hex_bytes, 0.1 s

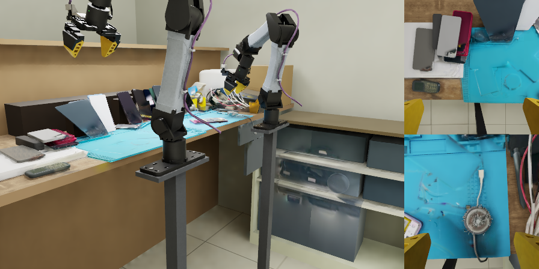R 149 170 1588, -35 90 27, 61 0 79, 77. L -322 -8 957, -35 90 27, 58 -2 81, 93. Camera 289, 0 24 97, 100 0 0

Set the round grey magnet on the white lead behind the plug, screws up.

7FC7FC8028047F880029E800800800800800800000
